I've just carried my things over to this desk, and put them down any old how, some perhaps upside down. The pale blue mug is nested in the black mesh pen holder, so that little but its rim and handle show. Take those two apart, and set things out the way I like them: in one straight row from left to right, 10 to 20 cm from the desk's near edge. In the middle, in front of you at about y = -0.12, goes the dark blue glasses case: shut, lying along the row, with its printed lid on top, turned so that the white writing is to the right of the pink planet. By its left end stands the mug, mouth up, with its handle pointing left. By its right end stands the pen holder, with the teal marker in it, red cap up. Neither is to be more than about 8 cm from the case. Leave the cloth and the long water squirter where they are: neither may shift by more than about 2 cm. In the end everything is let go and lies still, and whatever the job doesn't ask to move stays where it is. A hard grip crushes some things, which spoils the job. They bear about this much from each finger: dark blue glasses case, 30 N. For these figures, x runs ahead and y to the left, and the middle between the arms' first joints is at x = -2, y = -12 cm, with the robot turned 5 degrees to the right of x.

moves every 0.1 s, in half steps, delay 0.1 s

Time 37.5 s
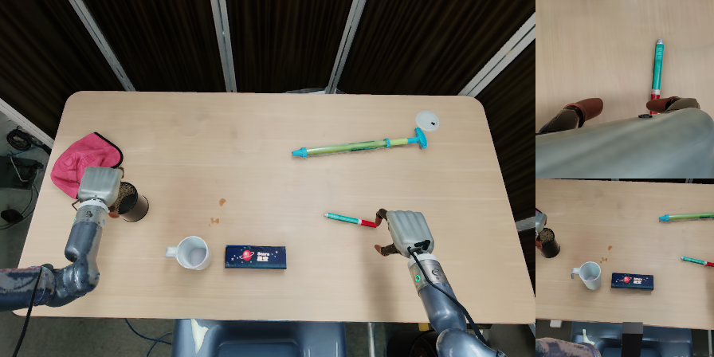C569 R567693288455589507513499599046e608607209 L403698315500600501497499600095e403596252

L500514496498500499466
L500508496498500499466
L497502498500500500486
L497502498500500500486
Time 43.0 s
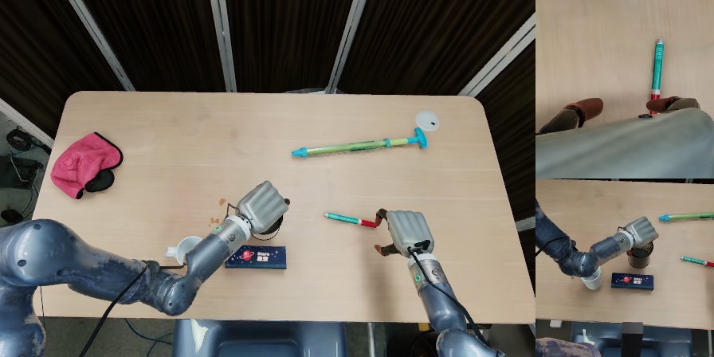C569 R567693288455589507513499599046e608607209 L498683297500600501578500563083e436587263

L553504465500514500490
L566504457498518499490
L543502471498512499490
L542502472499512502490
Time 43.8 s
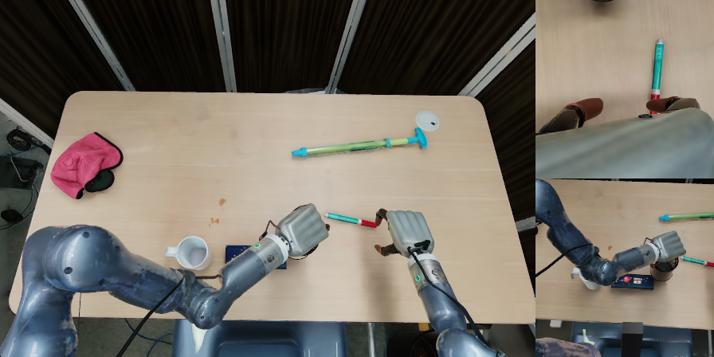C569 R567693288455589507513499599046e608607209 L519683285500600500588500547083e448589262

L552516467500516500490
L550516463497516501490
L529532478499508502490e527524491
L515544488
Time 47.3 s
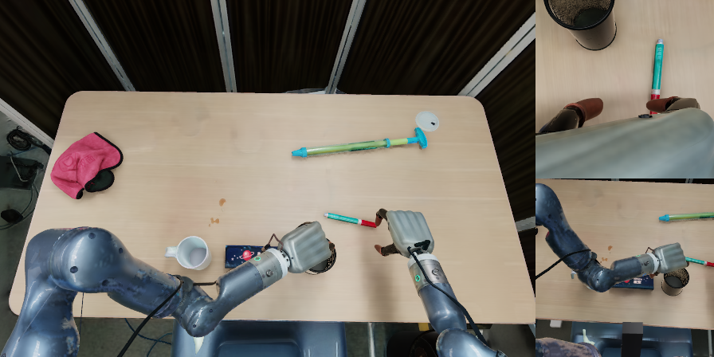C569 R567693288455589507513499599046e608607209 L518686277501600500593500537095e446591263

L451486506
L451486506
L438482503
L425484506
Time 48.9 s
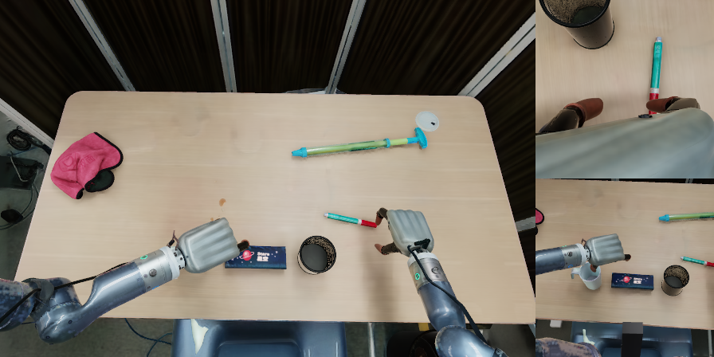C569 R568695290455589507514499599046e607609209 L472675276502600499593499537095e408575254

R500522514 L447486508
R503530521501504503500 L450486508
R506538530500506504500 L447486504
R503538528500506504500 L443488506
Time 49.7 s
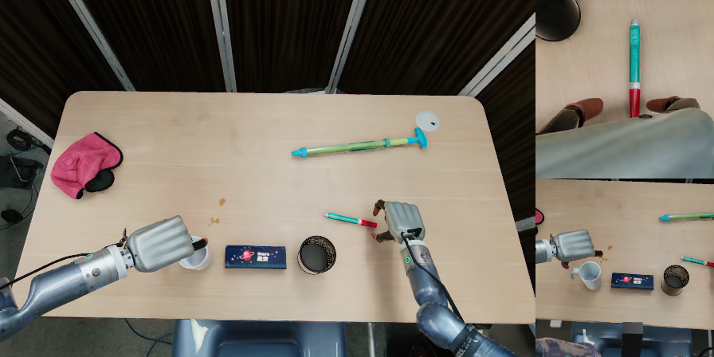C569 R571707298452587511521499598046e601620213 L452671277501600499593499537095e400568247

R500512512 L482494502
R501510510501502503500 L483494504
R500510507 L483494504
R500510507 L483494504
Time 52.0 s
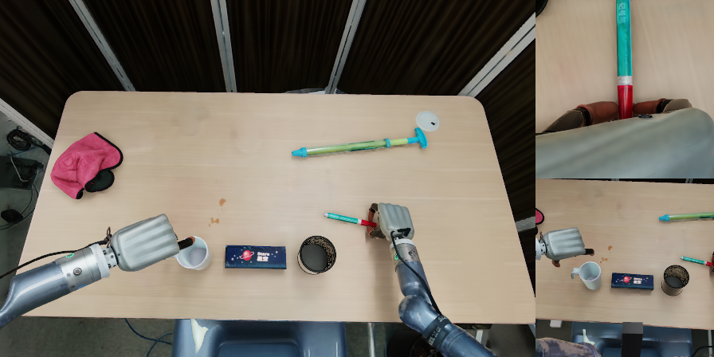C569 R571722302451586512524500597014e592631215 L446670277501600500593499537095e398567245

hold
R500482500
R500466500
R504462500
R507466500
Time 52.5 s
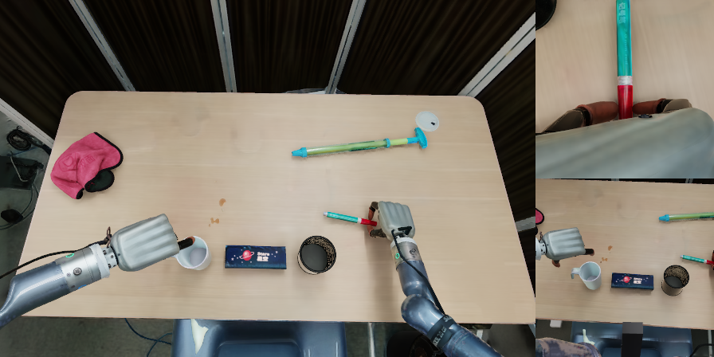C569 R571717302451587512524500597014e595628215 L446670277501600500593499537095e398567245

R506482499
R506496499
hold
hold
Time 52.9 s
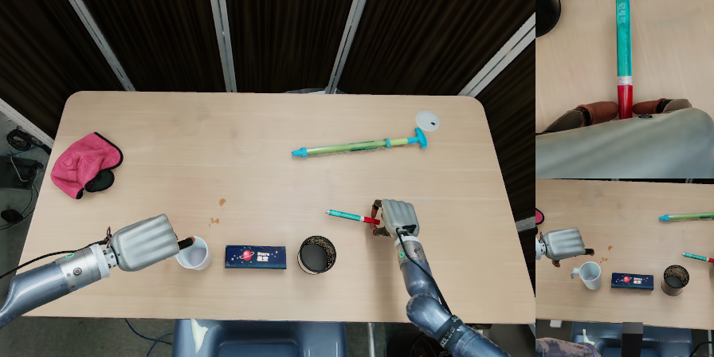C569 R571714302451586513524500597014e597625216 L446670277501600500593499537095e398567245

hold
R492480509494502491500
R481458521489502483500
R465432539487504480500
R466424542482506472500
R460418543482506469500
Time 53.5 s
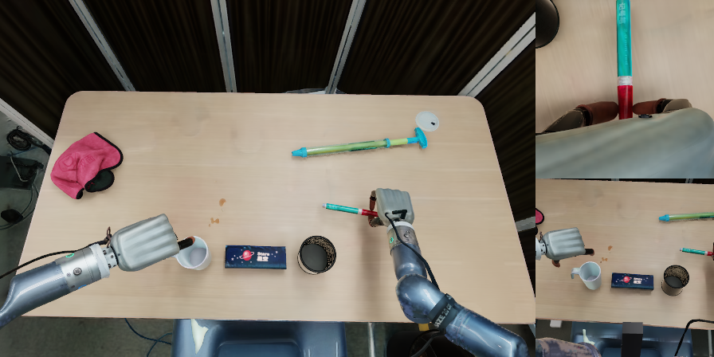C569 R568705307465594505526504597014e594617228 L446670277501600500593499537095e398567245

R461418539482506469500
R460420522482506469500
R460424507482506469500
R462432485482506469500
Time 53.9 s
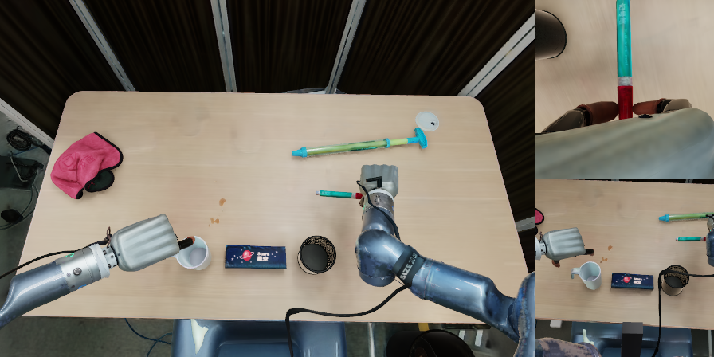C569 R560688312489599492531511595014e581603247 L446670277501600500593499537095e398567245

R461436468482506469500
R462444442480506468500
R461448427480506468500
R470460425484504473500
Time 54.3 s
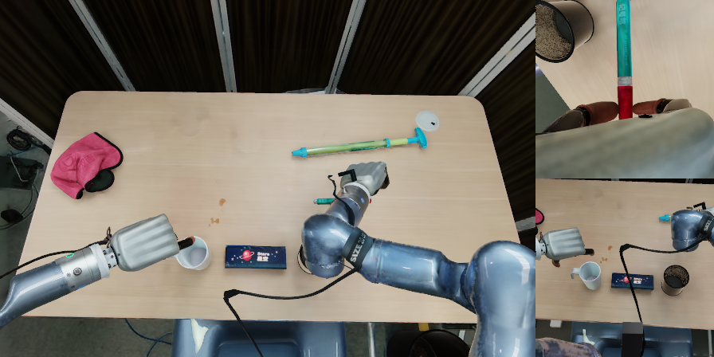C569 R554677306509598480537516592013e566597255 L446670277501600500593499537095e398567245

R476468434488502478500
R481472438487502480500
R482482458492500487500
R483484456493502486500
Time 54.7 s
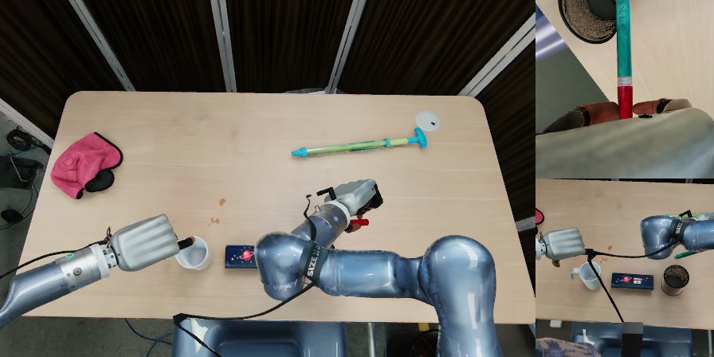C569 R548670290526591468542519589013e551595257 L446670277501600500593499537095e398567245

R482480443490502482500e441490500
R476478434487502480500e430486498
R488484459493502486500
R488524482497500493500
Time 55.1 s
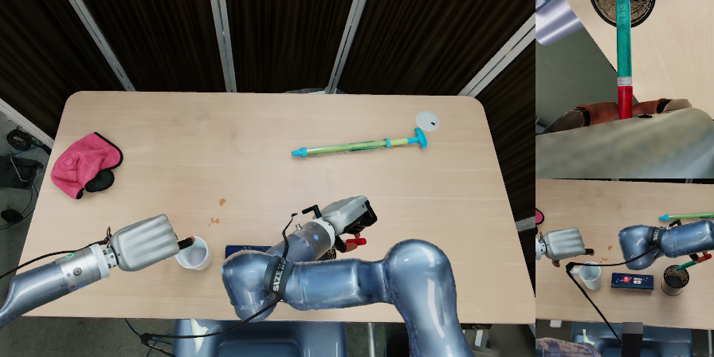C569 R545666279536585461546520587013e541595257 L446670277501600500593499537095e398567245

R487556491
R482558491497498498500e460524488
R485556497e463522488
R486558503
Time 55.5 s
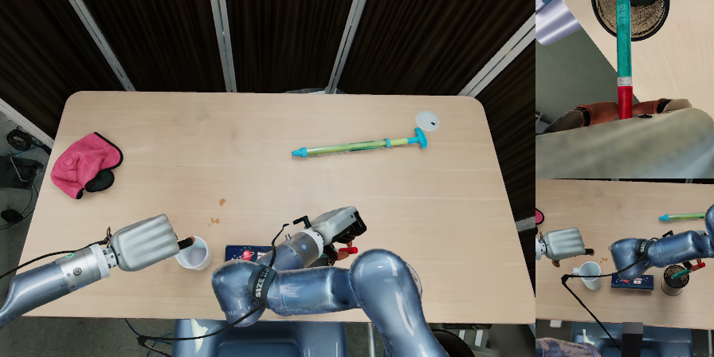C569 R542675277538583460547520586013e535600256 L446670277501600500593499537095e398567245

R487558501
R493534503
R494528501
R495528504
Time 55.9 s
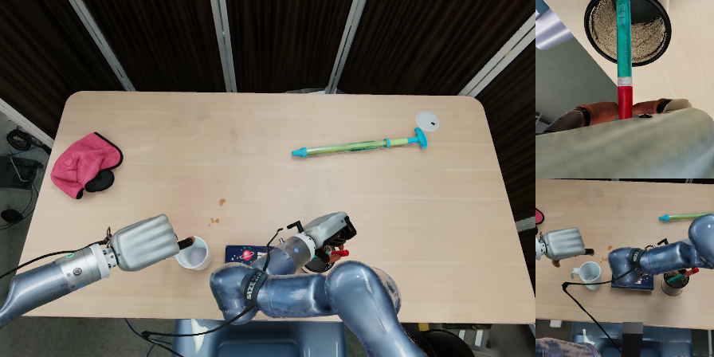C569 R540685277538583460547520586013e530605253 L446670277501600500593499537095e398567245

R494528501
R496522502
R496516502
R496514502e484502495
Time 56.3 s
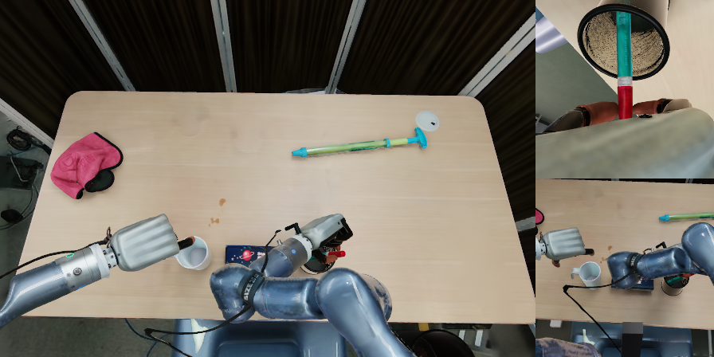C569 R540689277538583460547520586013e528609252 L446670277501600500593499537095e398567245

R496514502e484500495
R496514502
R497514501
R497512501
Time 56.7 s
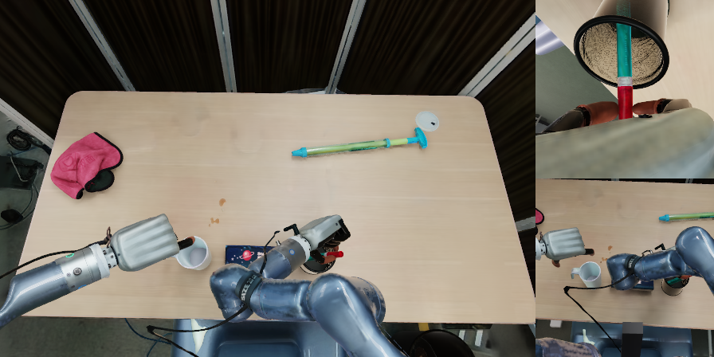C569 R539692277538583460547520586013e526609250 L446670277501600500593499537095e398567245

R496506502
R498502503
hold
hold
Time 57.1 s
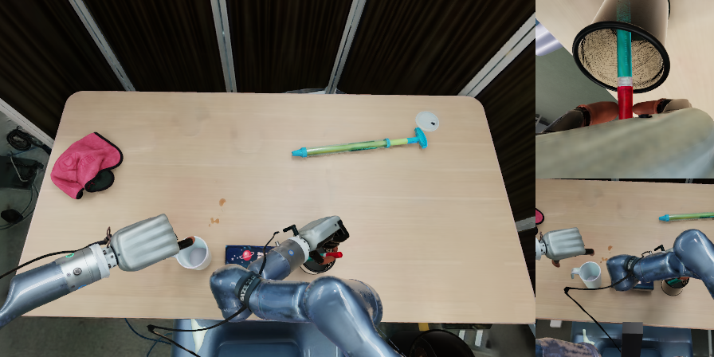C569 R539693277538583460547520586013e526610250 L446670277501600500593499537096e398567245

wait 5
R500500500501500498531
R500500500501500498531
R500500500500500500516
R502498501500502500505
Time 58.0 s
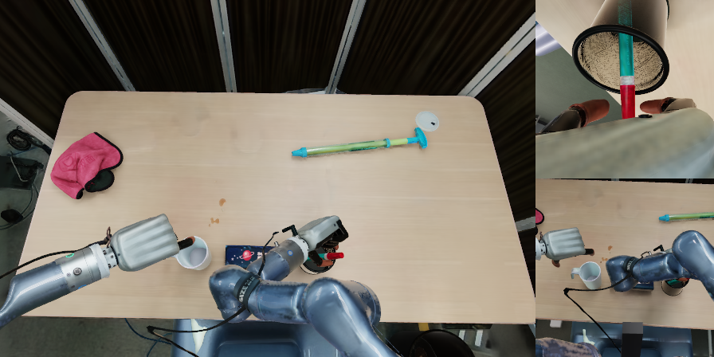C569 R539694277539583460546520586032e525611250 L446670277501600500593499537096e398567245

hold
hold
hold
R499472497
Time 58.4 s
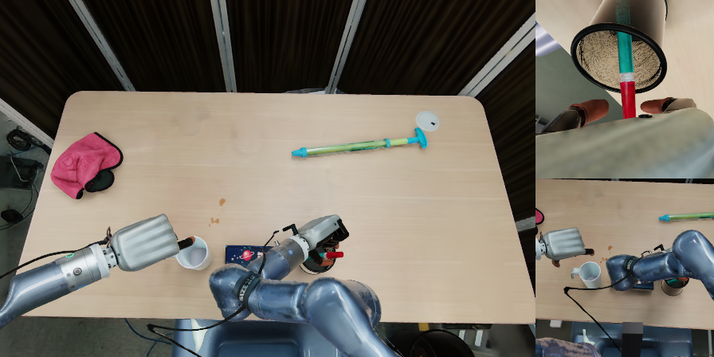C569 R539693278539583460547520586033e525611250 L446670277501600500593499537096e398567245

R501442498
R528428523
R552428541
R562448545
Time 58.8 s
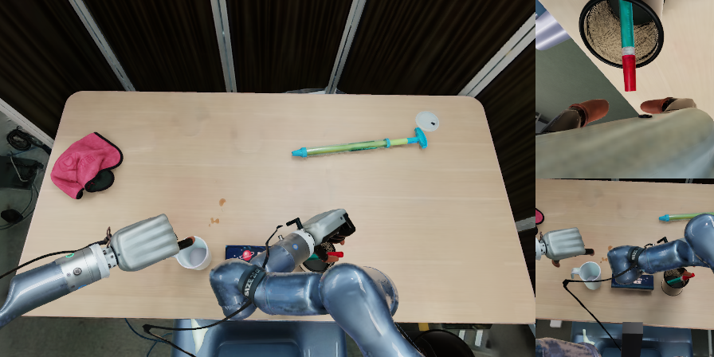C569 R542682280539583460546520586033e531603254 L446670277501600500593499537096e398567245

R559468541
R557480541
R538486529
R535486527502500501540
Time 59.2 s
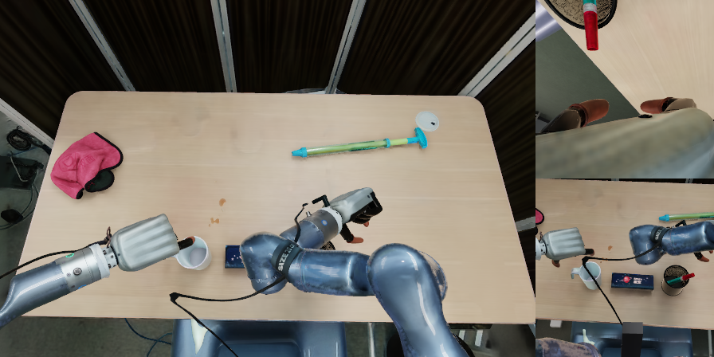C569 R553676287539583460547520586033e541596257 L446670277501600500593499537096e398567245

R538486529499498502540
R544482531502500501540
R534488525502500501531
R526490519500500500517
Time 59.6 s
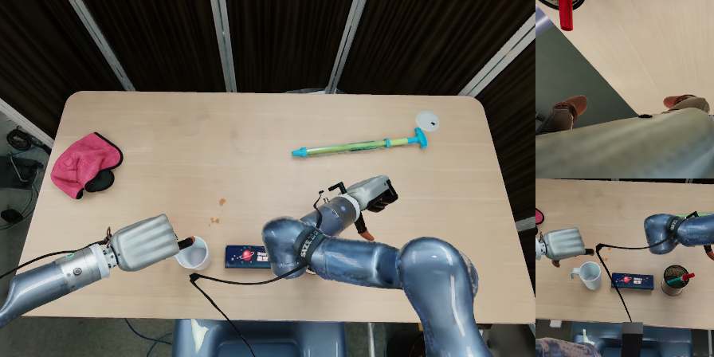C569 R561673293538583460547520586087e548592258 L446670277501600500593499537096e398567245

R520492518500500500506
R516494515
R516496513
R515496510
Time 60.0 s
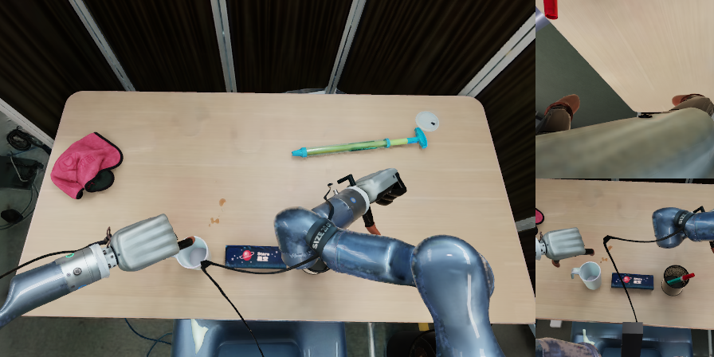C569 R565671296538583460547520586095e551590258 L446670277501600500593499537096e398567245

R512494510
R512494510
R512496510
R508496505
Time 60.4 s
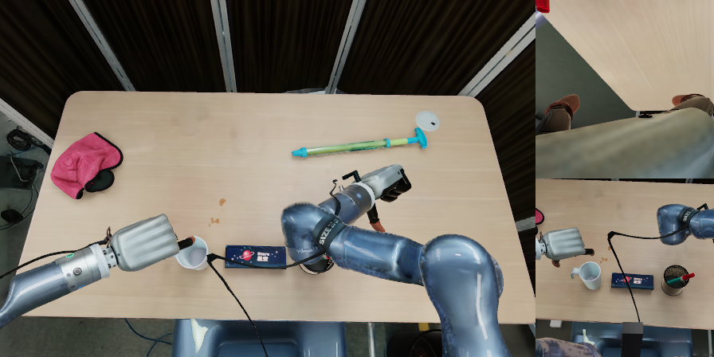C569 R567670298538583460547520586095e552589258 L446670277501600500593499537096e398567245

R502498504
hold
hold
hold
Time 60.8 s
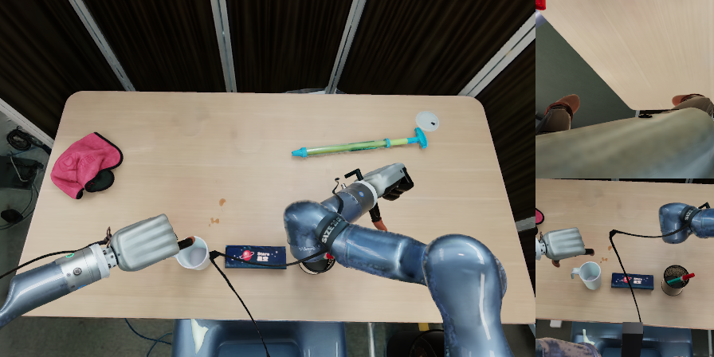C569 R568670298538583460547520586095e553589258 L446670277501600500593499537096e398567245

hold
hold
hold
hold
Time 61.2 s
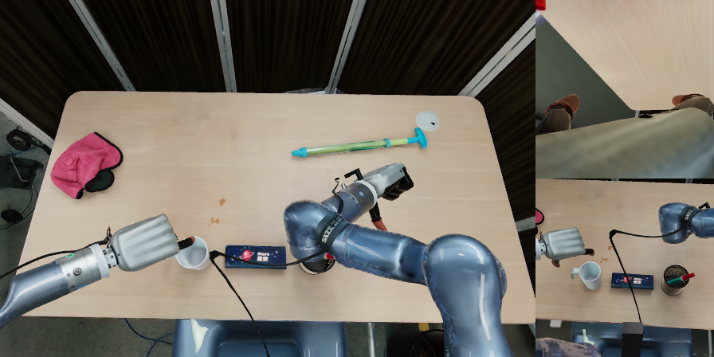C569 R568670298538583460547520586095e553589258 L446670277501600500593499537096e398567245

hold
hold
hold
hold
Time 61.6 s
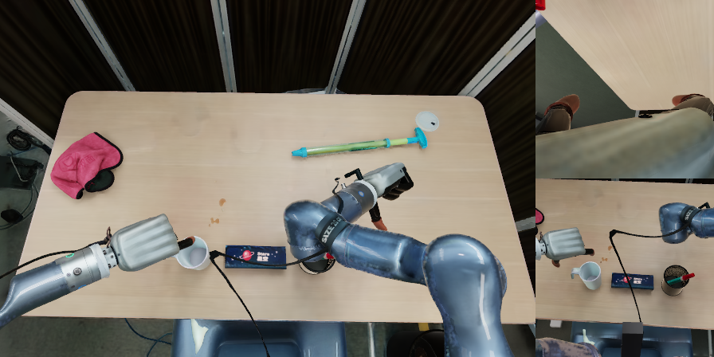C569 R568670298538583460547520586095e553589258 L446670277501600500593499537096e398567245

hold
hold
hold
hold
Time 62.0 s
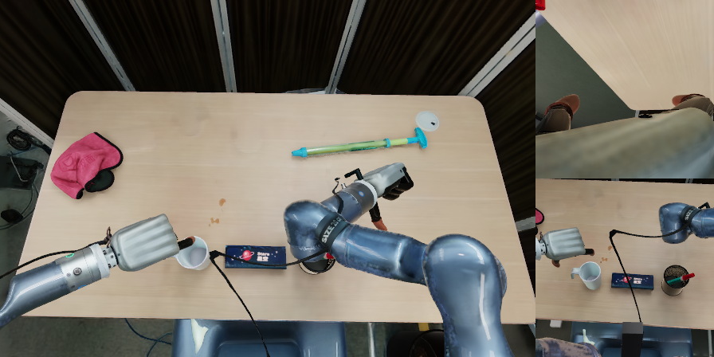C569 R568670298538583460547520586095e553589258 L446670277501600500593499537096e398567245

done
